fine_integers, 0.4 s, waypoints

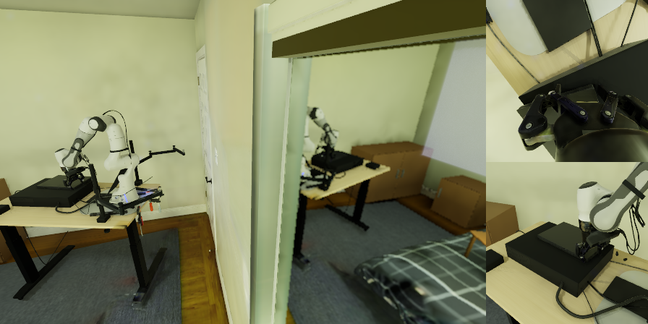R 456 -33 90, -7 -11 -99, 44 89 -13, 84. Camera -1005 1660 999, 3 -93 -37, -100 -3 0
45551,-3338,9041,-7103,-30124,1869,8367

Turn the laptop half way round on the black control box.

45292,-2625,8631,-7453,-30026,2033,8398
